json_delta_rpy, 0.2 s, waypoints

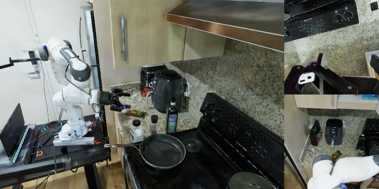R 312 -437 417, 96 -22 -19, 27 93 26, 88. Camera 75 -1266 920, 30 83 -47, 94 -35 0

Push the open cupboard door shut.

{"arm": {"position": {"x": 1.7, "y": -5.0, "z": 0.8}, "rotation": {"roll": 0.1, "pitch": -0.3, "yaw": 0.2}, "grip": 1.00}}
